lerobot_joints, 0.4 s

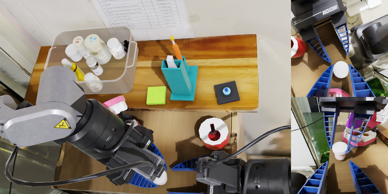R joints -25 -58 40 -102 50 -48 -2, 304 -30 -10, 1 95 -30, 100 -1 0, 47. L joints -86 56 -75 -105 -71 -63 -39, 309 9 22, -19 -41 -89, -91 41 1, 36. Camera 151 -195 717, 42 31 -85, 14 -95 -28
{"right_j1.pos": -25.0, "right_j2.pos": -58.3, "right_j3.pos": 39.5, "right_j4.pos": -101.8, "right_j5.pos": 49.6, "right_j6.pos": -48.2, "right_j7.pos": -1.9, "right_grip.pos": 46, "left_j1.pos": -86.3, "left_j2.pos": 56.1, "left_j3.pos": -75.3, "left_j4.pos": -104.8, "left_j5.pos": -70.7, "left_j6.pos": -63.5, "left_j7.pos": -38.6, "left_grip.pos": 35}

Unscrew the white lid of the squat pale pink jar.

{"right_j1.pos": -25.4, "right_j2.pos": -57.6, "right_j3.pos": 40.0, "right_j4.pos": -101.8, "right_j5.pos": 50.4, "right_j6.pos": -47.6, "right_j7.pos": -1.3, "right_grip.pos": 46, "left_j1.pos": -86.0, "left_j2.pos": 56.0, "left_j3.pos": -75.7, "left_j4.pos": -104.9, "left_j5.pos": -71.4, "left_j6.pos": -62.7, "left_j7.pos": -38.6, "left_grip.pos": 0}
